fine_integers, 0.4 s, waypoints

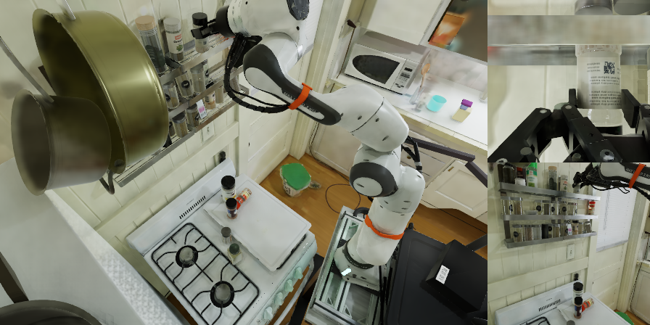R 723 -50 828, 89 -18 -41, 19 98 -1, 46. Camera 228 571 1165, 31 -55 -77, -87 -49 0
72319,-4968,82778,1825,19885,-1319,4642

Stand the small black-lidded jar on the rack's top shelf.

72765,-4861,82389,1798,19983,-1325,618
